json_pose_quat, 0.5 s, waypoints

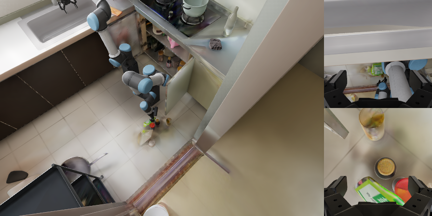R -175 -465 -221, 26 -22 -94, -75 -66 -5, 85. L -247 527 496, 5 -46 -89, 100 -4 8, 85. Camera -623 -1073 1486, 30 33 -89, 75 -66 0
{"right": {"position": [-0.175, -0.465, -0.221], "rotation": [0.045, 0.896, -0.409, 0.164], "gripper": 0.085}, "left": {"position": [-0.247, 0.527, 0.496], "rotation": [0.188, 0.706, 0.668, -0.142], "gripper": 0.085}}

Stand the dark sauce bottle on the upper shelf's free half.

{"right": {"position": [-0.174, -0.481, -0.247], "rotation": [0.080, 0.876, -0.449, 0.156]}}
